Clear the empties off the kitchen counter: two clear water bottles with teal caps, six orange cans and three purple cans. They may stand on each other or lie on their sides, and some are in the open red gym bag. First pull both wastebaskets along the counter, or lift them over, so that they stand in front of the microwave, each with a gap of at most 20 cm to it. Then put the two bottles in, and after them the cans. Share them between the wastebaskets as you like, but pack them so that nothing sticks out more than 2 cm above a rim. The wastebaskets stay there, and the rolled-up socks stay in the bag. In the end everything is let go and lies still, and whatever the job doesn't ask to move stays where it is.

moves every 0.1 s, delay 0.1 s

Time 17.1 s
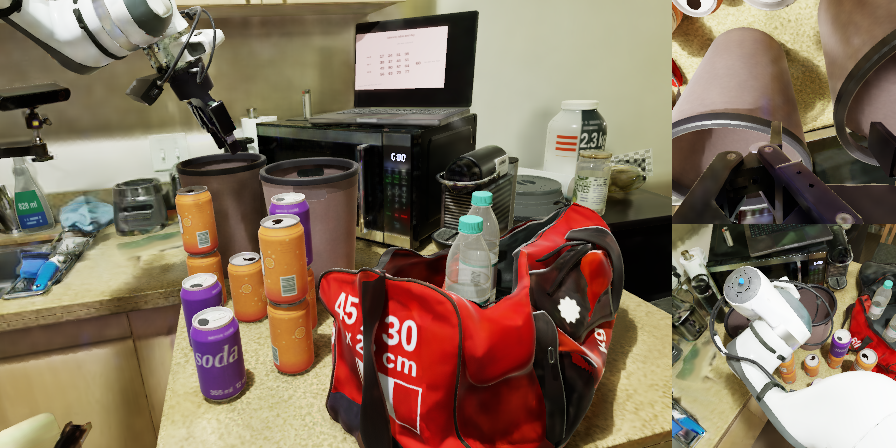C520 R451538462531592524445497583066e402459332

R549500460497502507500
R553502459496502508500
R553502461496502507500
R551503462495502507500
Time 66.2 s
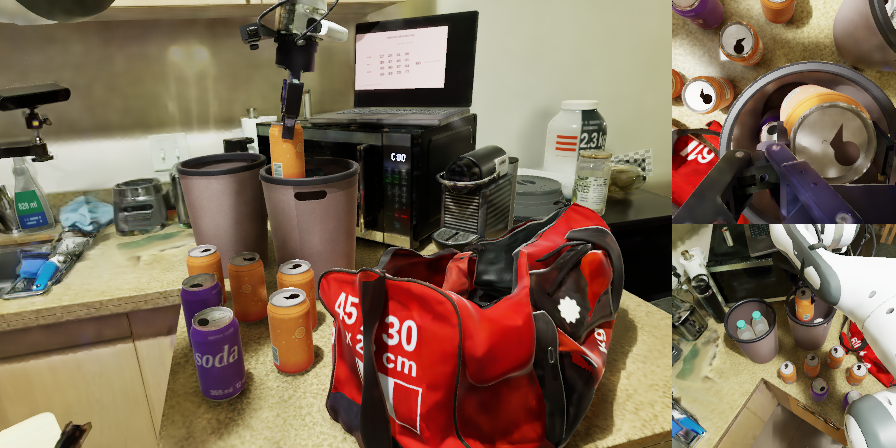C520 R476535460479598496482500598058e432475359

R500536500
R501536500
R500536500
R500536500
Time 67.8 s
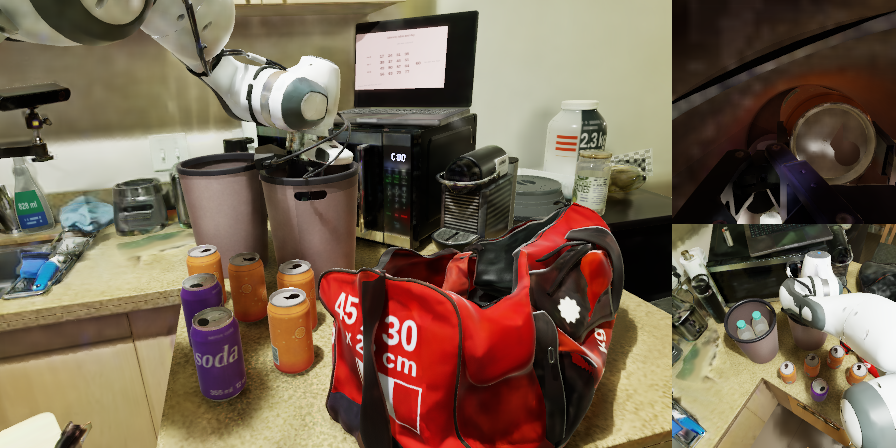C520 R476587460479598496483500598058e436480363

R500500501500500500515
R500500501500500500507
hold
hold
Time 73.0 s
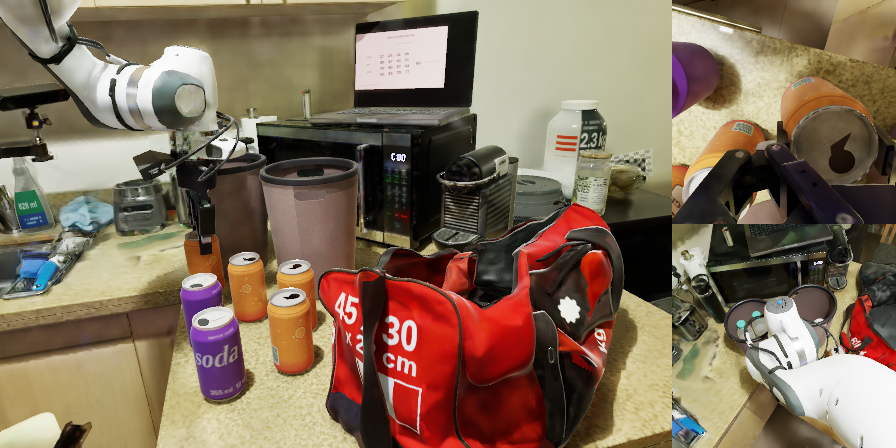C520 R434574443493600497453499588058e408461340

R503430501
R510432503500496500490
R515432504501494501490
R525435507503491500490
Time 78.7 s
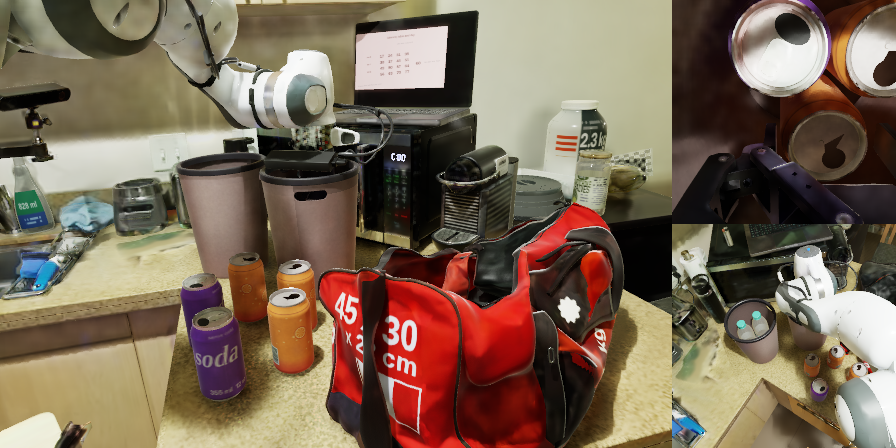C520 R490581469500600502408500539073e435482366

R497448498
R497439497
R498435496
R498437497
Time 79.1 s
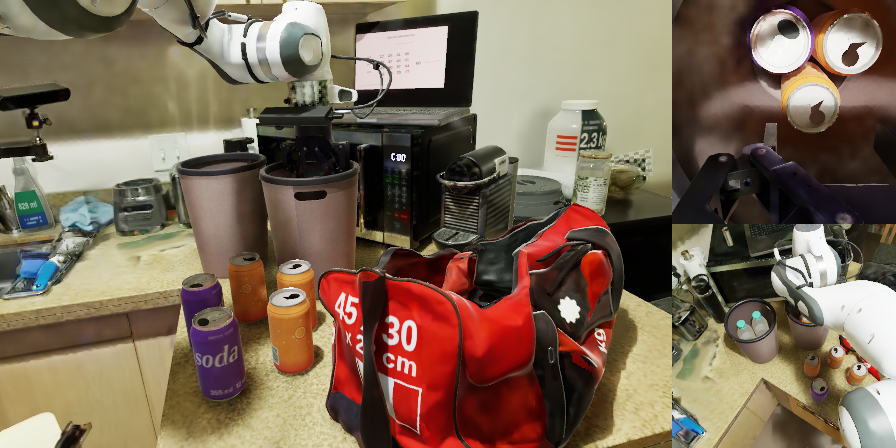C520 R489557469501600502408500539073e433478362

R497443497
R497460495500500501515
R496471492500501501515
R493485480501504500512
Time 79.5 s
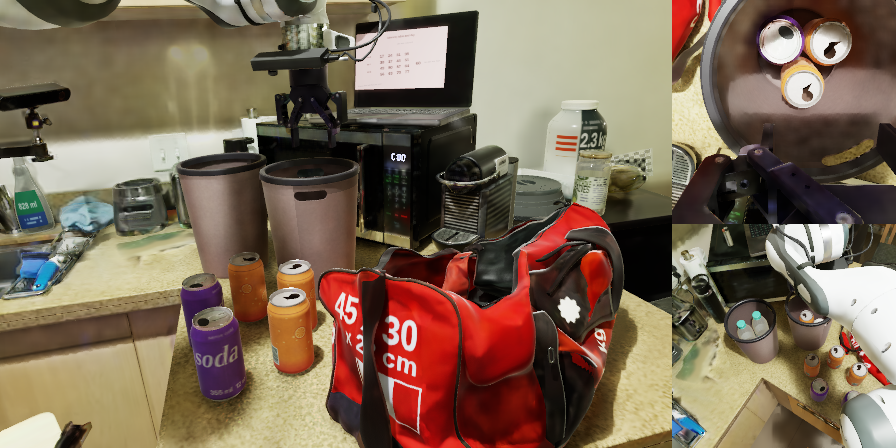C520 R488539467500600502408499539085e429474358

R490491469502507500500
R485498453506510499500
R488501467505507499500
R486505459506508498500
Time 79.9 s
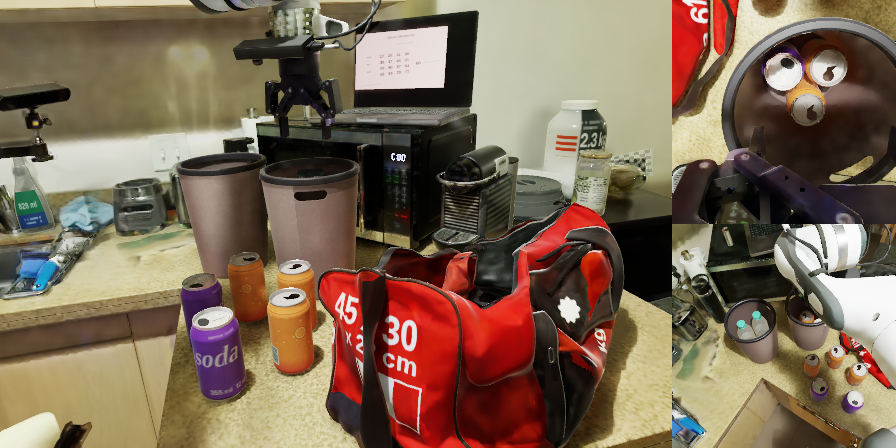C520 R485536454501600506413498549088e422466347

R484514454506508498500
R483522436507508497500
R484531446503506498500
R489537462500505499500
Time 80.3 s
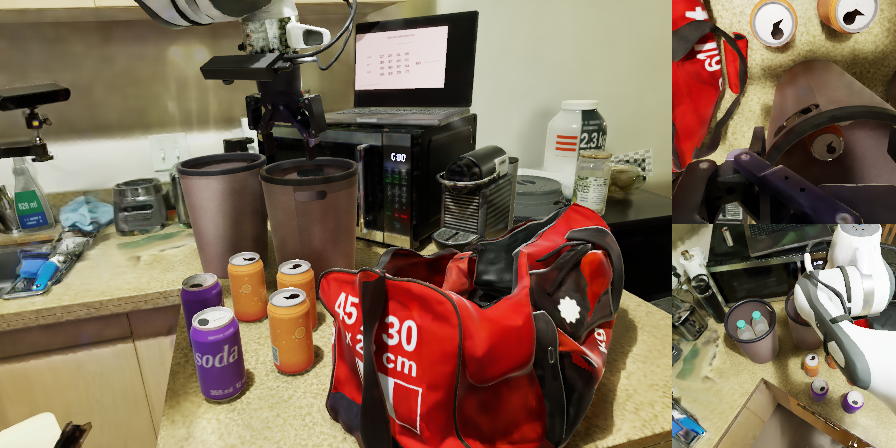C520 R480542433505599513419497558088e408459330

R498548475496507502500
R502554476494509504500
R504554484493509505500
R507550491494508504500
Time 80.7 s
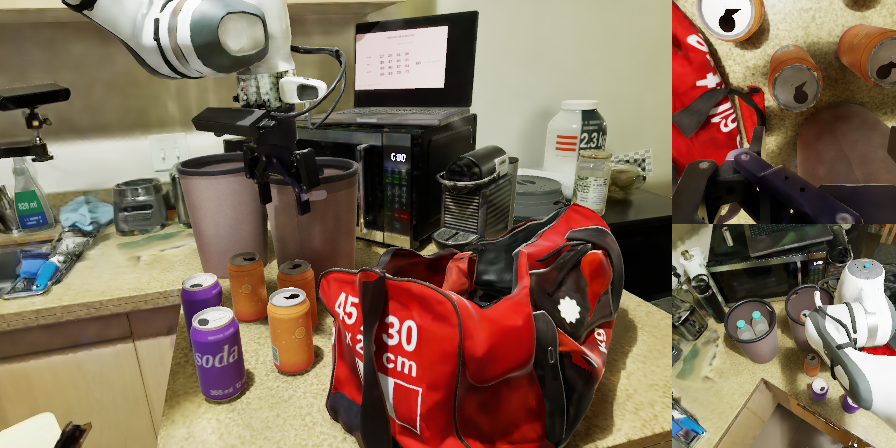C520 R478562422502600506426498567088e406459328

R504535496496506502500
R502523498497503501500
R501508499
R500502500
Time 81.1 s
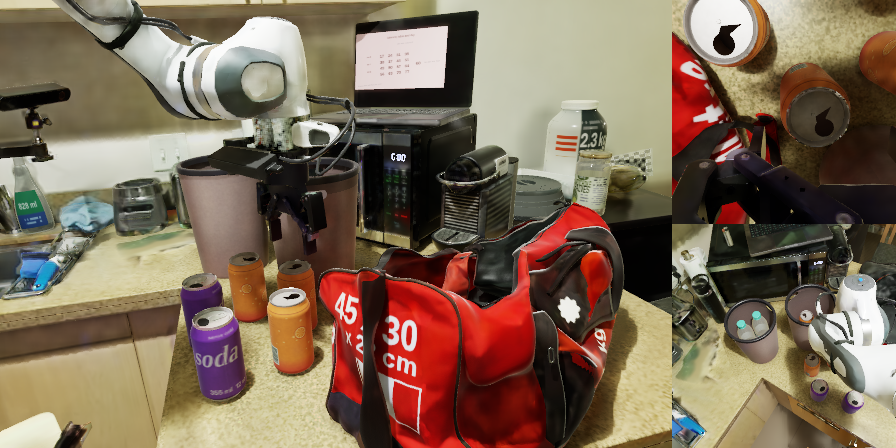C520 R480576420500600500431499572088e413460334

hold
hold
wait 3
R500509499
R500519499
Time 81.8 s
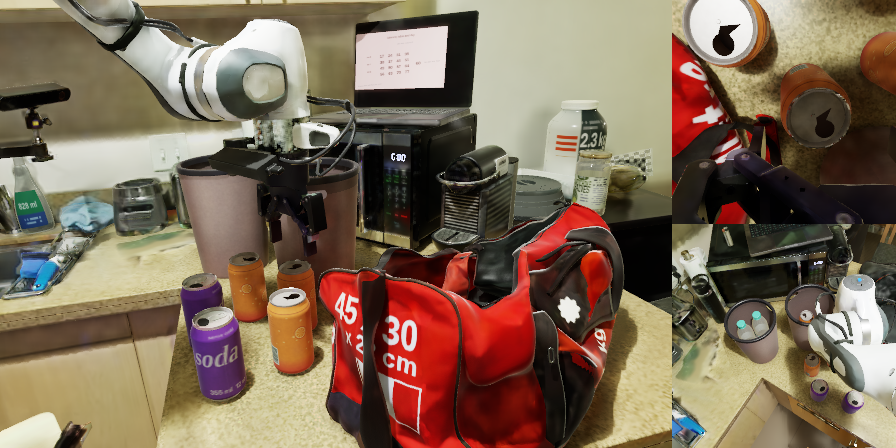C520 R480576420499600500431500572088e413460334

R501529500
R502530502
R501523501
R501517501
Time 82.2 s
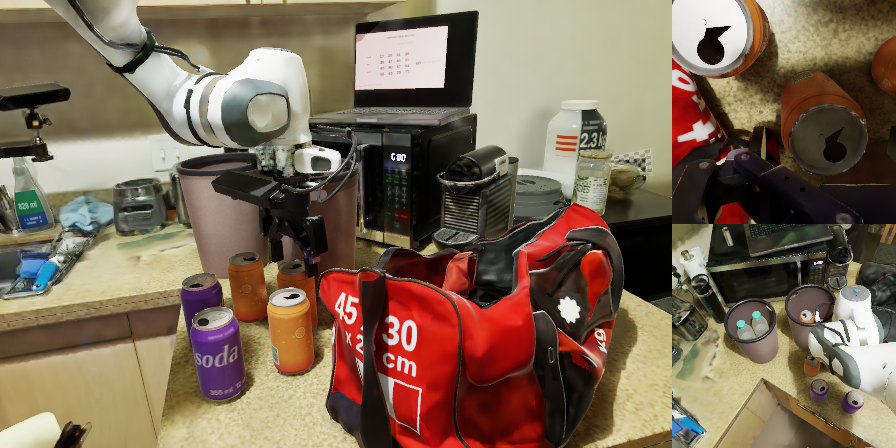C520 R480586419499600500431500572088e417462337

R500508501501500499460
R501503501501500500460
R500501500500500500460
R500500500500500500464
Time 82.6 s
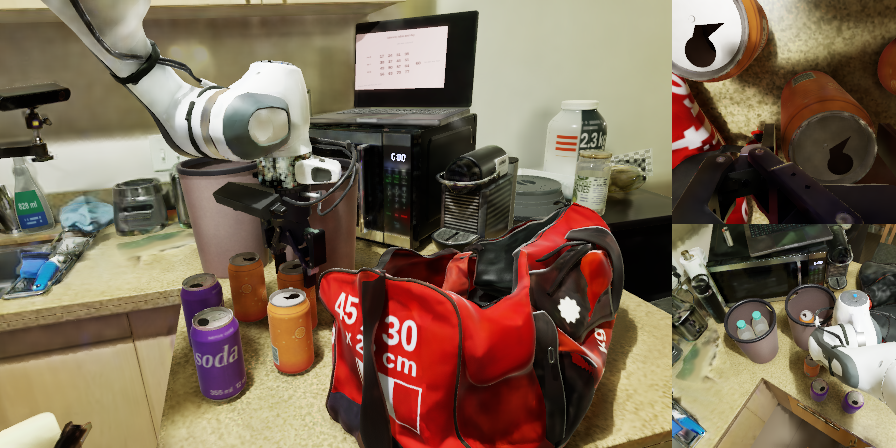C520 R480589420500600500431500572070e418462339

R500500500500500500474
R500501500500500500481
R500501500500500500481
R500489500500500500481
R500478500
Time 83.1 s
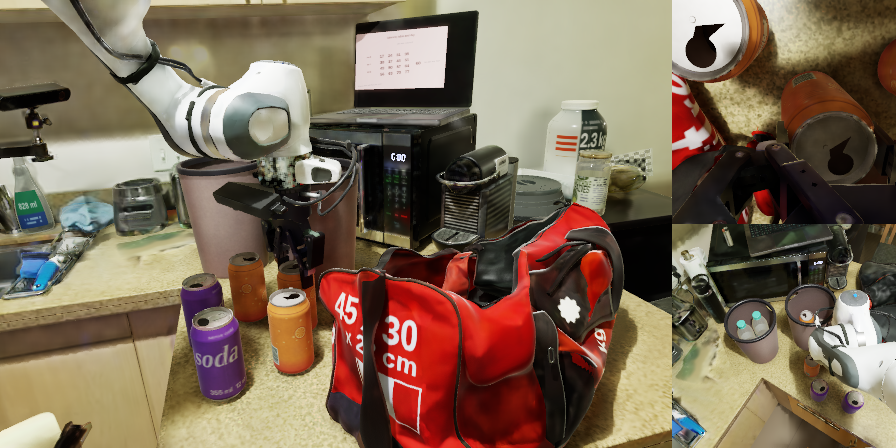C520 R480589420500600500431500572058e417462338

R499456500
R499445500
R498437500500502501490
R497436500500503501490
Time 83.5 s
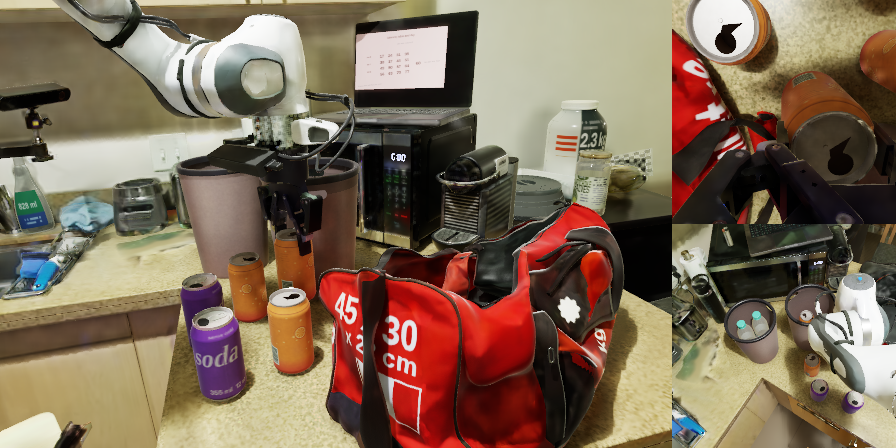C520 R480571420500600500431500573058e411460333

R495435502500505500490
R493435504499507500490
R490436508498510501490
R491437511498513501490
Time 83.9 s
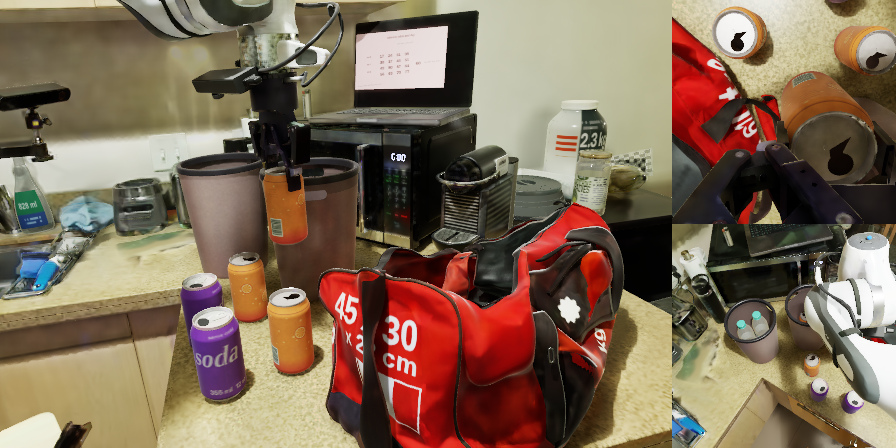C520 R477541421500600500440500580058e405459327

R493447518500514499490
R495456522501514498490
R500471531504514498490
R504477536507514497490
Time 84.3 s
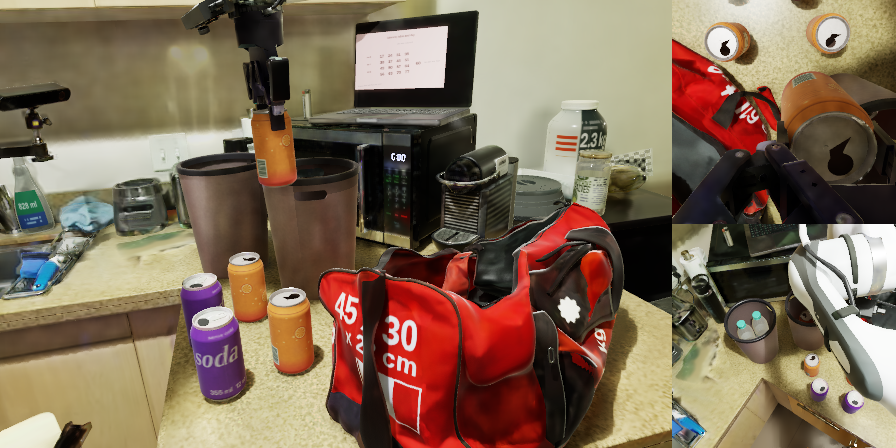C520 R475523429502600501456500590058e406459329

R508489546506514499490
R509497554503514500490
R513504555497511503490
R514507548494508504490
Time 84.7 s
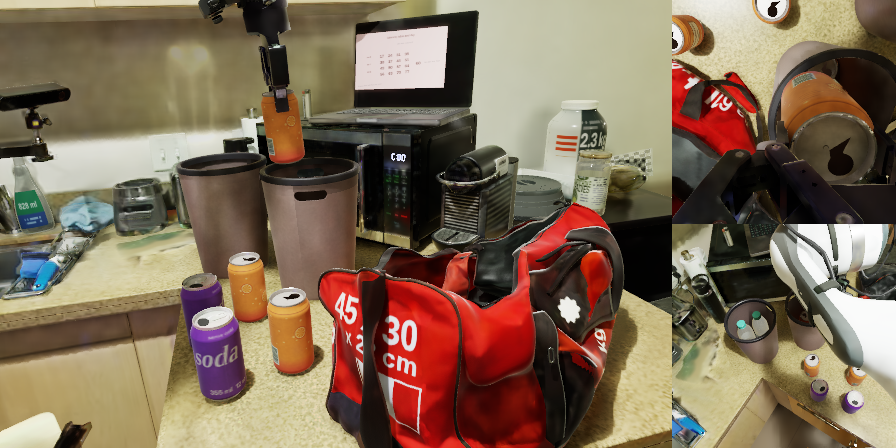C520 R478520448504600507475494597058e414462339

R510503533495505504490
R506500523497503502490
R501498508
R500498503
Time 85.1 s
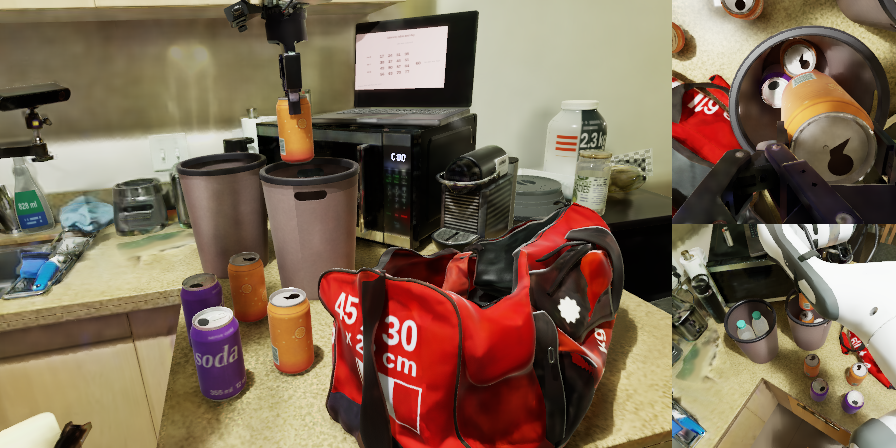C520 R481522460500600501481499598058e426470354

hold
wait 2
R498509500
R496519499500500501490
R494534499
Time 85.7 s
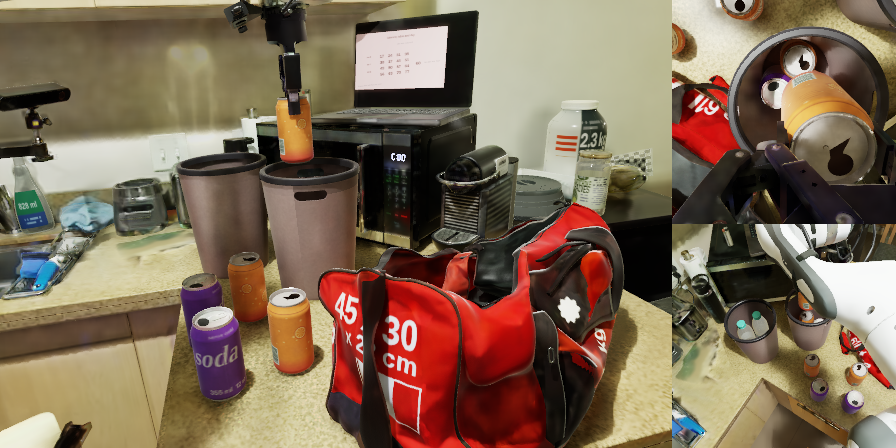C520 R481524461500600500482500598058e426470355

R493540498
R492543497
R491543498
R492539498
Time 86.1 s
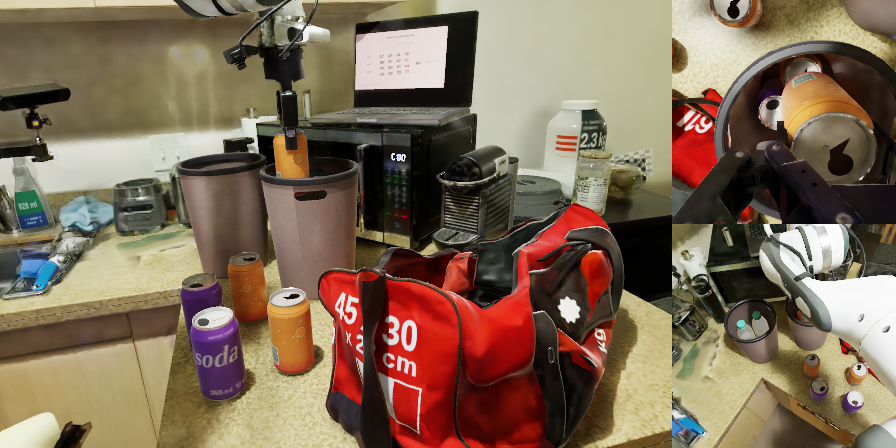C520 R477542460499600500482500598058e424469352

R493536499
R494527499
R496521499
R497514499
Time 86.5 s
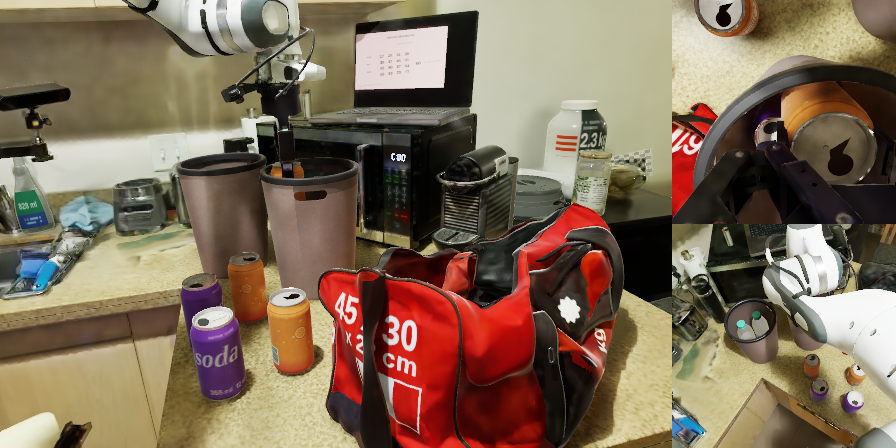C520 R475554459499600500482500598058e424468352

R498512499
R499507499500500500515
R499503500500500500515
R500500500500500500515
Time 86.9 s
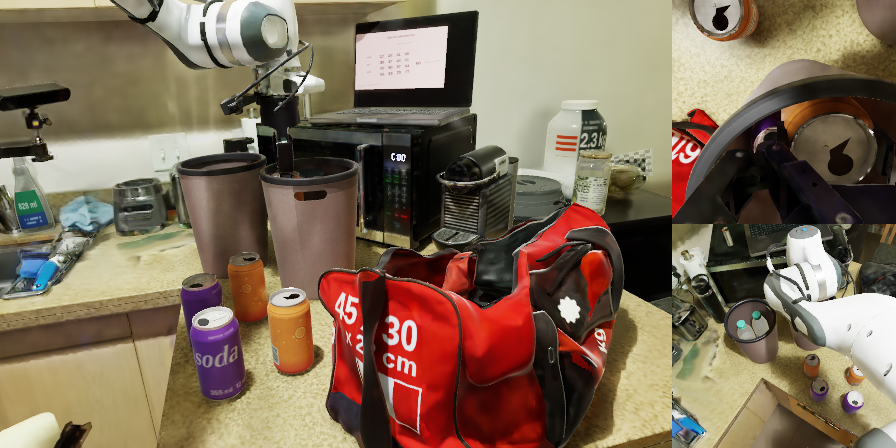C520 R474558459499600500482500598066e424468352

R500500500500501500507
hold
hold
hold
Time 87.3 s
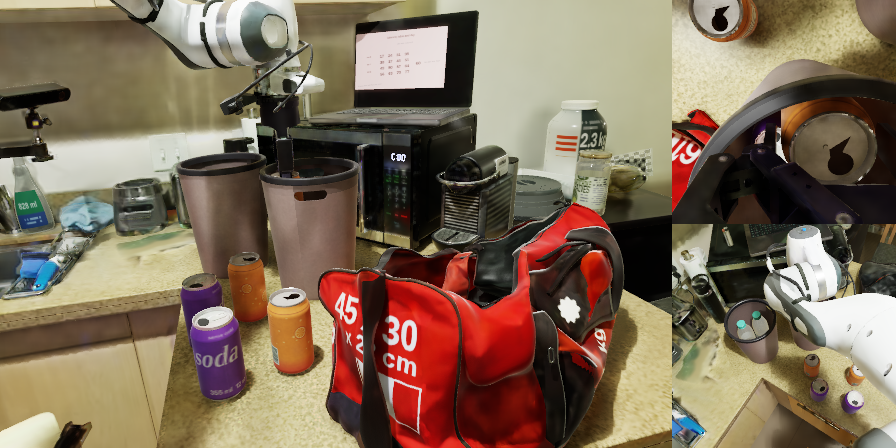C520 R474558459499600500482500598073e424468352

R500489500
R501479500
R504465500
R506459501
R508464501500499500515
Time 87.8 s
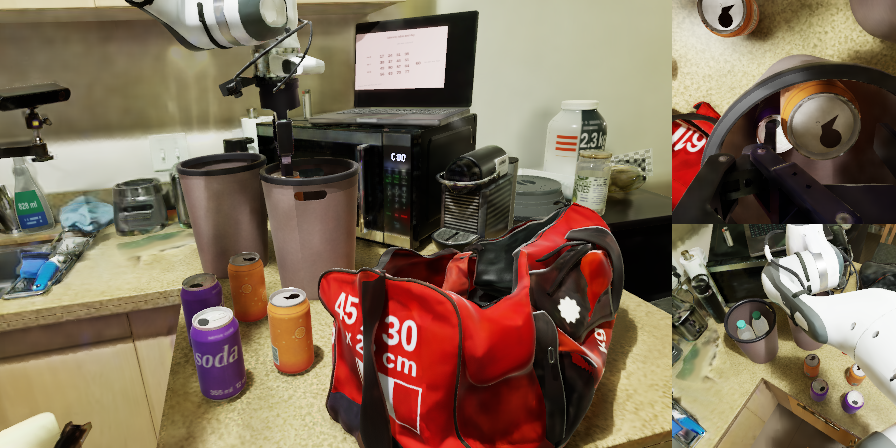C520 R476548459500600501482499598073e423468351

R507471500500499500515
R502484491500497500512
R497489483500496499500
R487499471503493497500
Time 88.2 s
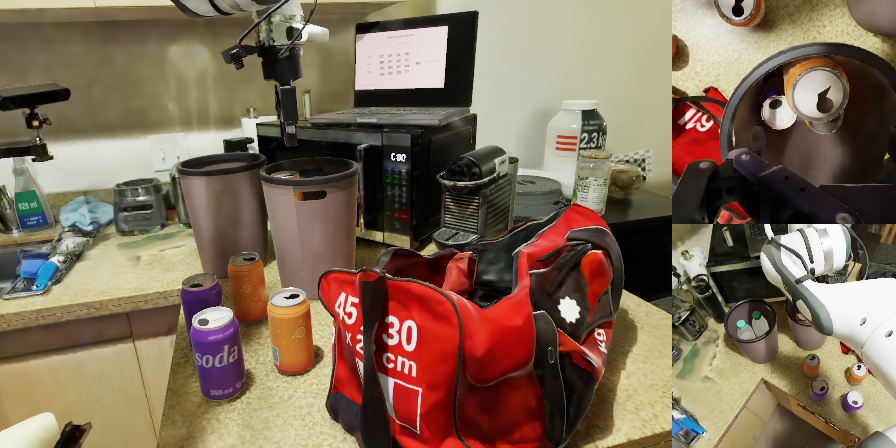C520 R478537457500600500479500598088e422467349

R480505466506491494500
R473519460506489494500
R471526460505488495500
R474536467502490497500
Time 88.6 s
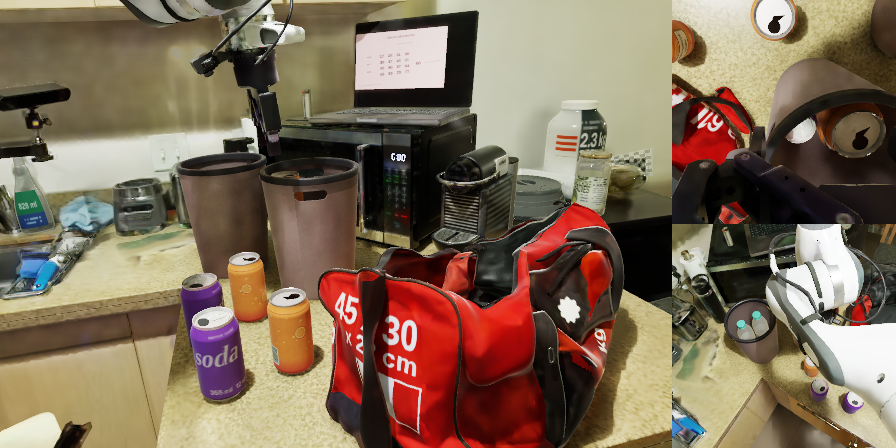C520 R468542441507599507463496593088e408460333

R477540474501492497500
R479549483499494499500
R482555487498496500500
R486553491498497500500
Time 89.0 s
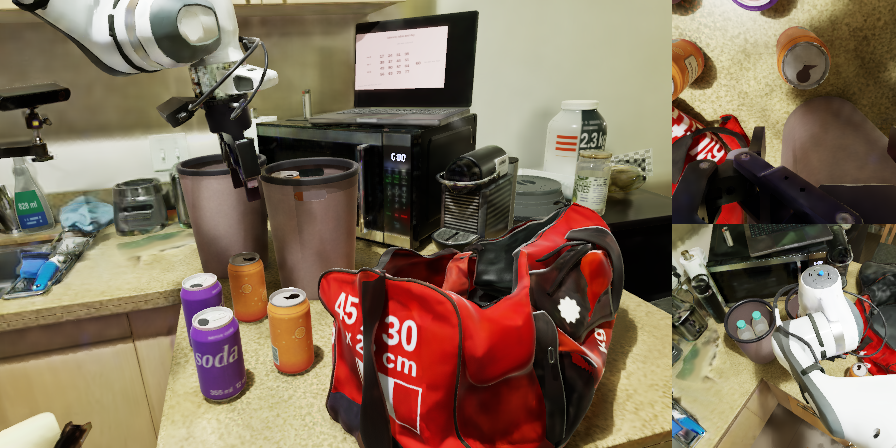C520 R460558433508599507455497589088e401459326

R490545496498498500500
R493530497
R496521498
R499509500
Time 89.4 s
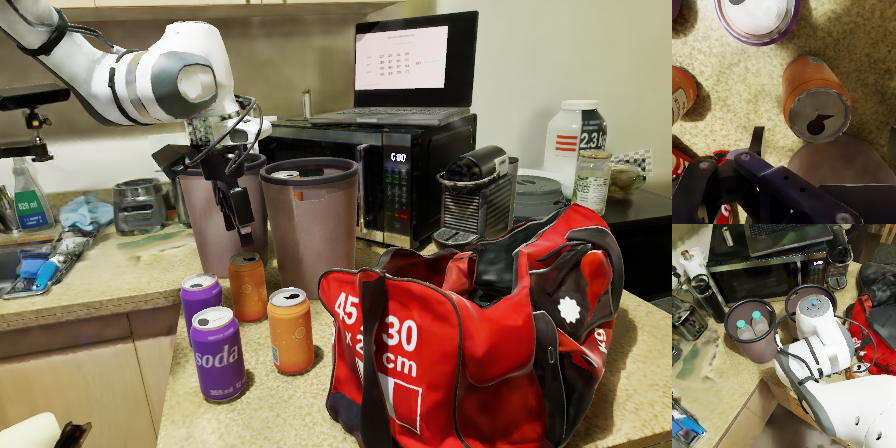C520 R456574430507600505452499588088e403459330

R499504500
hold
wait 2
R501509501
R501518502
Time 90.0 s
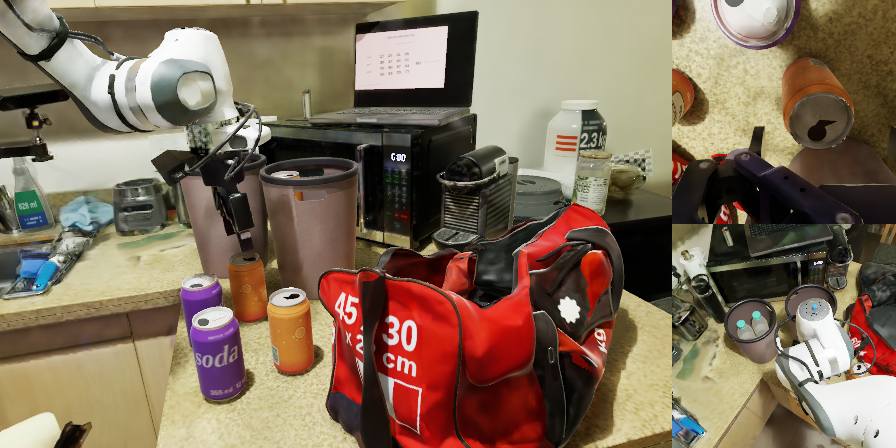C520 R456576430507600505452499588088e404459331

R502528503
R503529503
R503522502
R502516501
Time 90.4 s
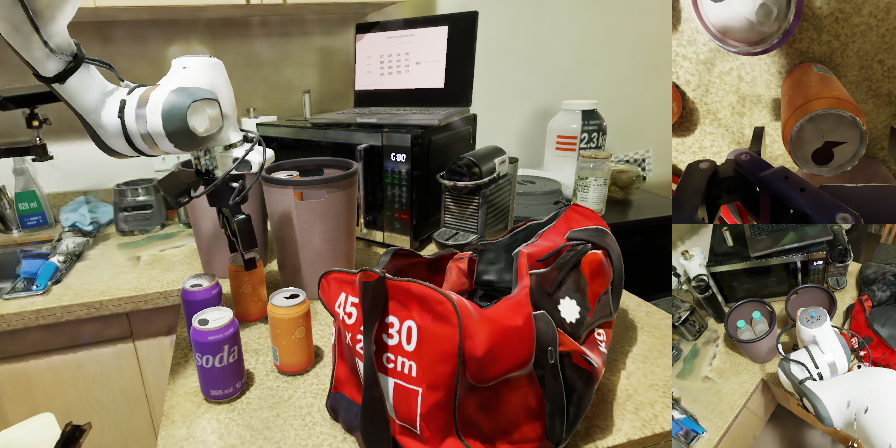C520 R456586431507600505452499588088e408460335

R501507500500500500460
R501503500500500500460
R501500501500500500460
R500500501500500500464
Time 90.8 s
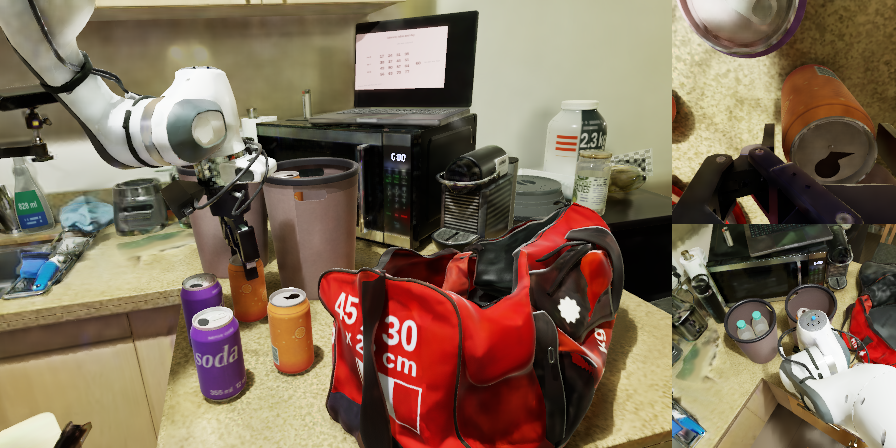C520 R456589431507600505452499588070e410461337

R500500500500500500474
R500501499499500500481
R500501499500500500481
R500501500500500500481
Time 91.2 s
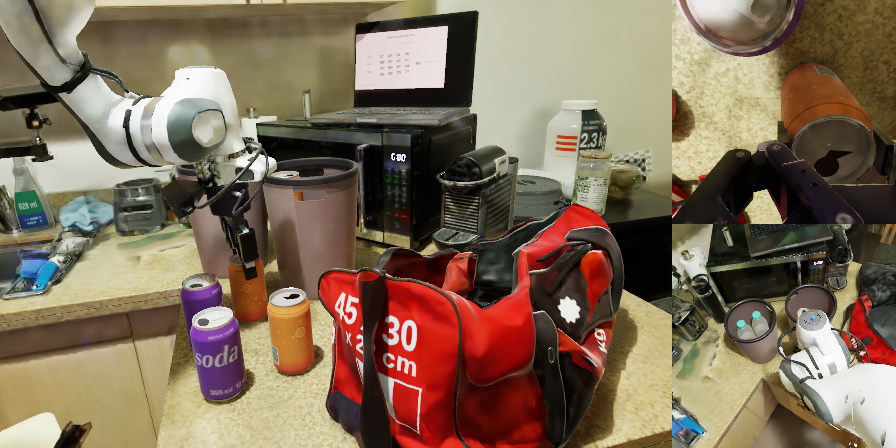C520 R456589431507600505452499588057e410461337

R500491500
R500480500
R500459500
R499446499
R498438500499498500490
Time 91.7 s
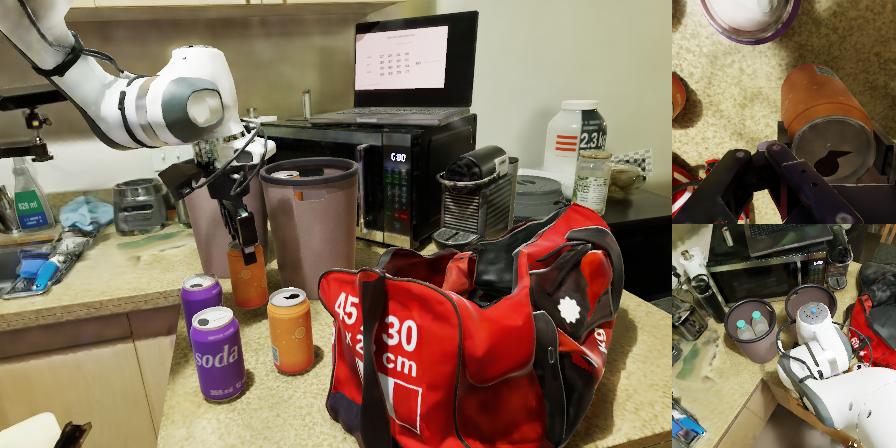C520 R457579431508600505453499588057e406460333

R497437501499496501490
R498435503500494501490
R498435503500491501490
R501436504499486501490
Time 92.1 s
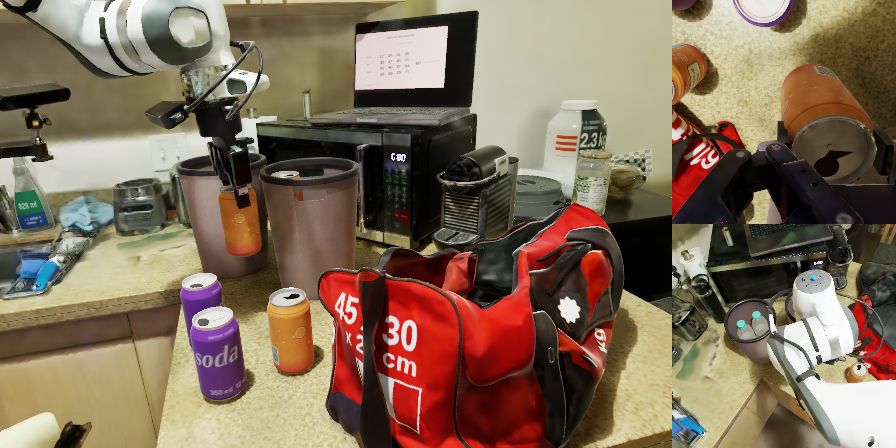C520 R457553432508600505446500584057e400459325

R502437507499482502490
R509443512499478502490
R511450515500476502490
R515463522501474500490
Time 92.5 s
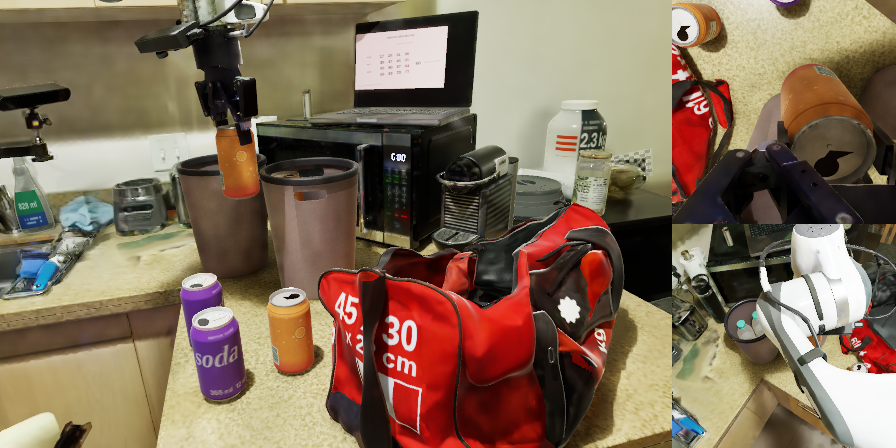C520 R459529436505600506425500566057e400459325

R518469526503473498490
R522479535504471496490
R528484542505468495490
R533495549502469498490
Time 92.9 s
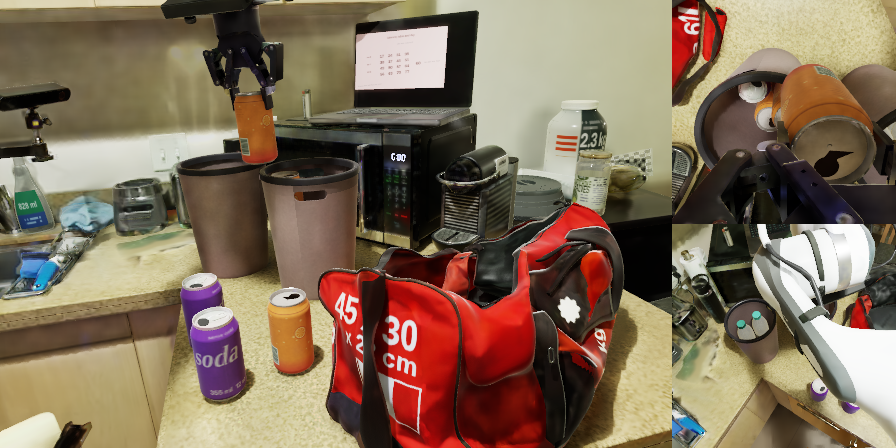C520 R467518448506599512404502530057e408460334

R534503550498472500490
R529507545495478502490
R524506539495482502490
R514501525497488502490
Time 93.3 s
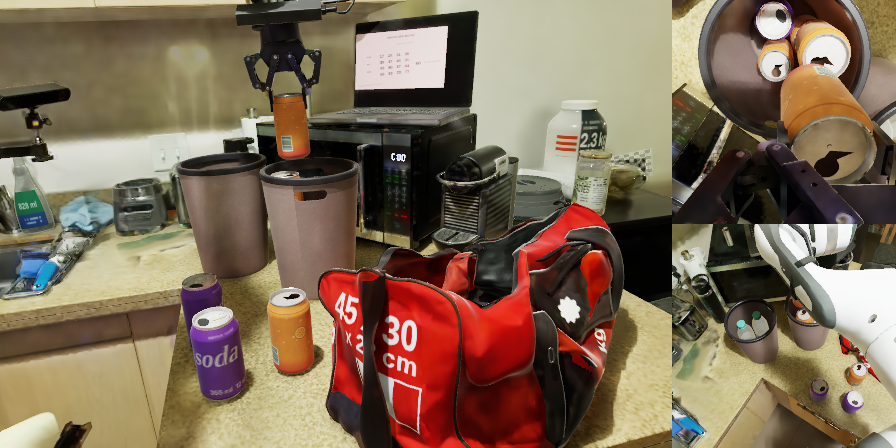C520 R479521467500599511400501492057e423469353

R510499519498492501490
R504498508499496500490
R499496503
R498497499
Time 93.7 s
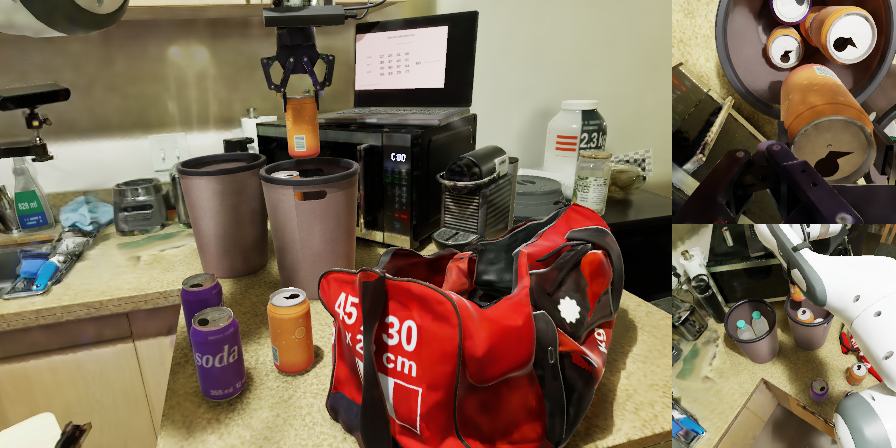C520 R483523473498600509402499483057e431477363

R498497499
R498498499
R499498500
hold
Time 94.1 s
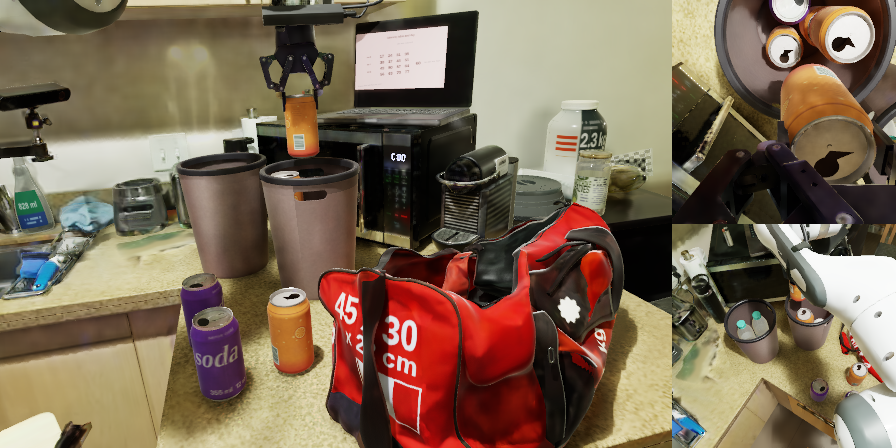C520 R483522473498600509402499483057e430477363

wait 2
R499503498501504501490
R499507497502509501490
R499519498502507501490
R500529499
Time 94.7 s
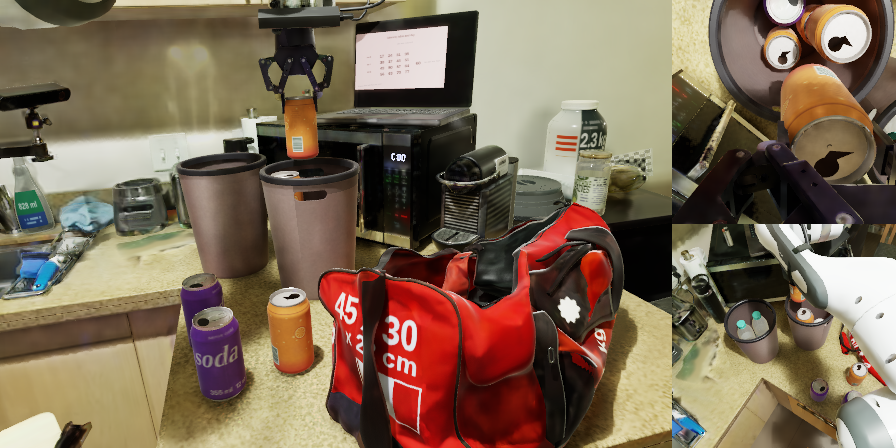C520 R483524472498599510401499490057e429476361

R500536501
R501535501
R499532500
R500532500
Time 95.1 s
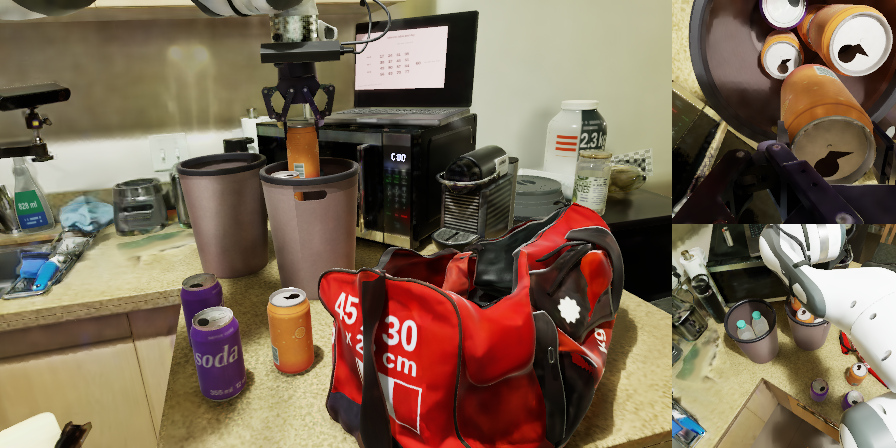C520 R483538472498599510400499491057e428474359

R500533500
R500532500
R500528501
R501523501
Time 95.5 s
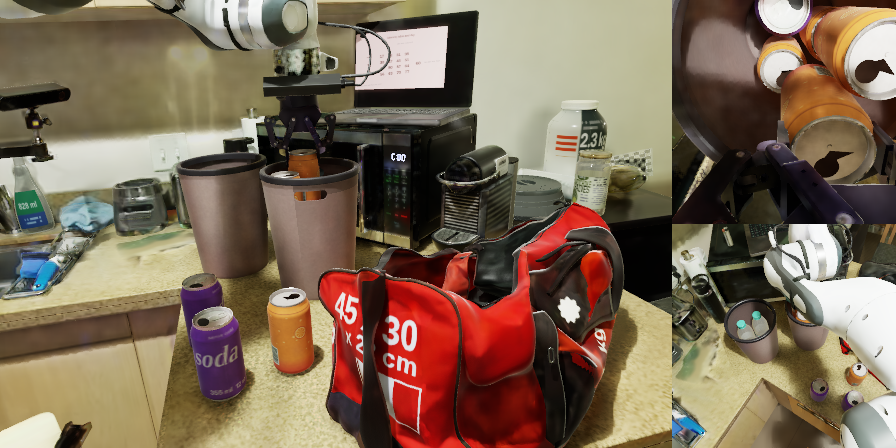C520 R482551472498599510400499491057e429474359

R501517501
R501514501
R500507501501500500516
R501503501501500500516
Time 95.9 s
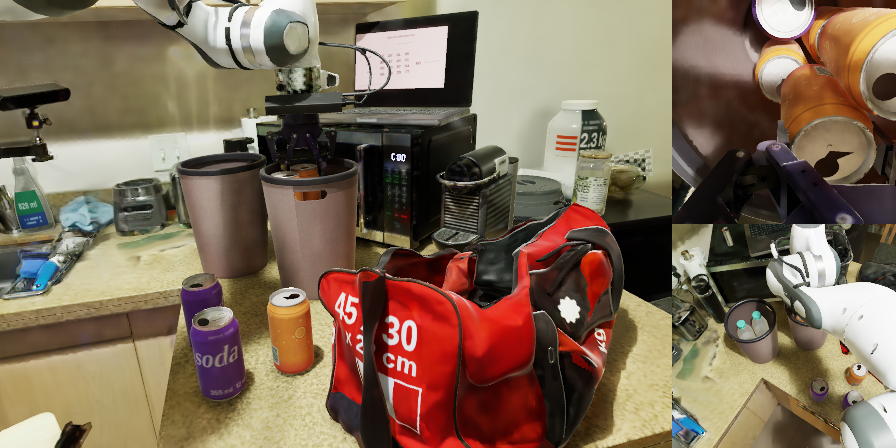C520 R482558472498599510400499491057e429474360

R500500501501500500516
R500500500500500500507
hold
hold
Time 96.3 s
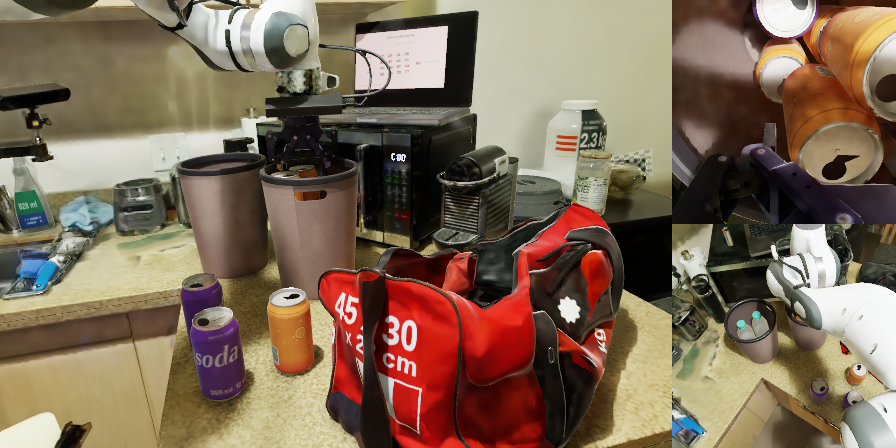C520 R483558472498599511400499491073e429474359

hold
hold
R500489501
R500478501
R500462500
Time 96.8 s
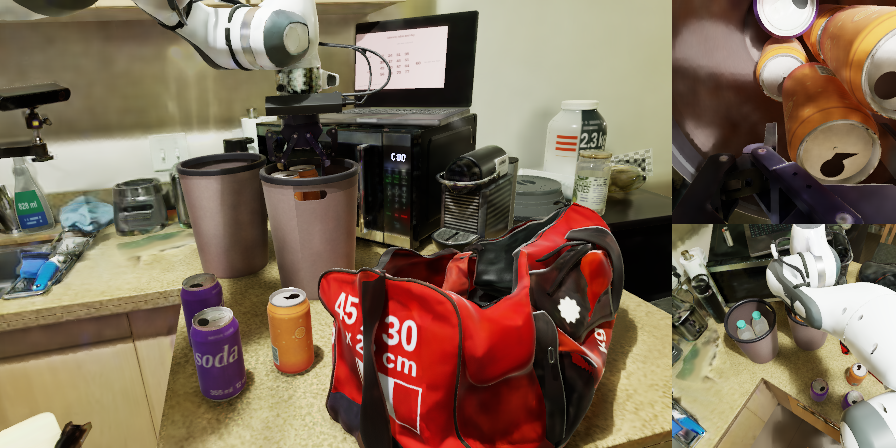C520 R483556472498599511400499491072e429474359

R499455499
R497461497500500501516
R496470495500500501516
R491485485499501500512
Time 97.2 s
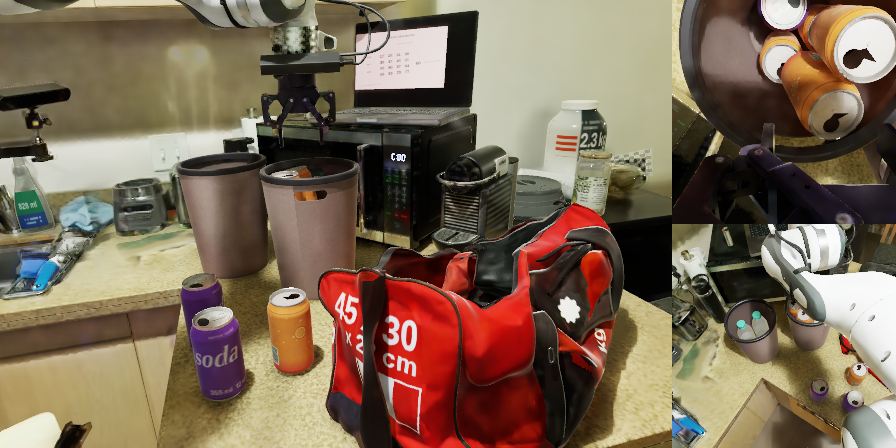C520 R482538471498599511400499491085e426472356

R487491476
R477499460499503499500
R473504451500504498500
R468512444499503498500
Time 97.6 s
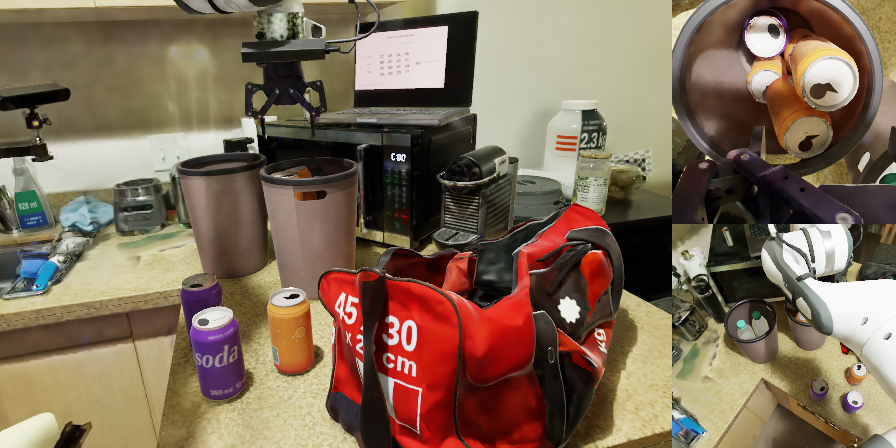C520 R476536460499600509400499494089e420466348

R467516444499503499500
R467524448498502500500
R467529450498501501500
R466536454498501501500
